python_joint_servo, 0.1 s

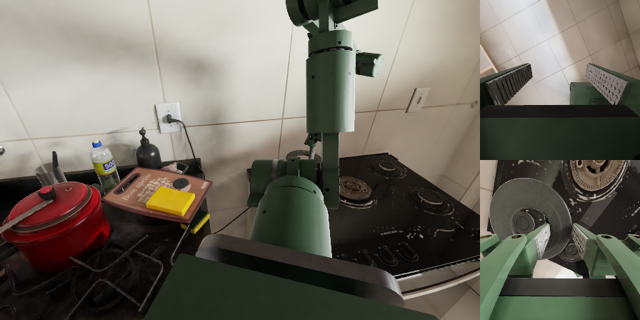R joints 80 67 -26 100 21 65 -2, -29 -799 152, 0 -1 -100, -85 53 -1, 38. L joints -110 -92 106 -137 1 141 -15, 444 436 3, 28 0 -96, 1 -100 1, 85. Torso joints 172. Base. Head -76 31. Camera 66 -52 595, 21 -82 -53, -97 -25 1
right.servo_j([1.401, 1.170, -0.453, 1.737, 0.370, 1.130, -0.037])
right.gripper.move(0.038)
left.servo_j([-1.918, -1.605, 1.843, -2.392, 0.020, 2.461, -0.270])
left.gripper.move(0.085)
torso.move(0.172)
base.move(0.000, 0.000, 0.000)
head.move(-1.322, 0.548)

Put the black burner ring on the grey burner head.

right.servo_j([1.478, 1.087, -0.596, 1.655, 0.380, 1.150, -0.028])
right.gripper.move(0.031)
base.move(0.000, 0.000, 0.001)
